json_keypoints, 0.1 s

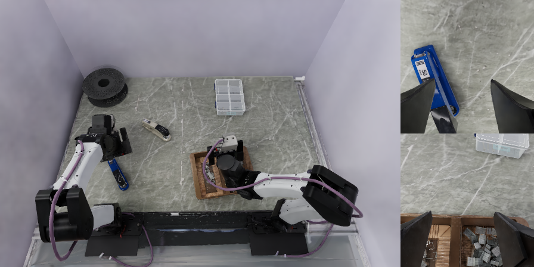R 269 -98 111, 96 13 -25, 15 -98 9, 77. L 259 308 83, 45 3 -89, 28 -95 11, 70. Camera -177 12 962, 51 -2 -86, -2 -100 2
{"right": {"points": [153.7, -113.2, 141.6, 261.3, -50.1, 106.8, 276.3, -145.7, 115.8]}, "left": {"points": [205.1, 305.2, 190.1, 272.1, 265.5, 88.3, 246.6, 351.5, 78.0]}}

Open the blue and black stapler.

{"right": {"points": [149.1, -83.5, 149.7, 254.9, -14.6, 120.9, 273.6, -110.1, 125.8]}, "left": {"points": [192.8, 302.1, 199.3, 250.1, 265.0, 90.9, 218.3, 348.0, 82.5]}}
